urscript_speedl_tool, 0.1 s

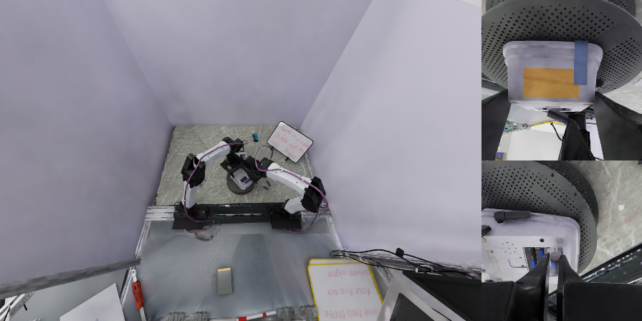R 95 838 353, 2 95 32, 65 23 -73, 10. L 6 852 402, 13 98 -16, 74 1 67, 84. Camera 972, 3 87 50, 100 -3 0

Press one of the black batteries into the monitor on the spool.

speedl(in_tool([-0.003, 0.002, 0.008, -0.03, -0.01, -0.02]), a=5) # right
rq_move(255) # right
speedl(in_tool([0.000, 0.000, 0.000, 0.03, -0.01, 0.01]), a=5) # left
rq_move(142) # left
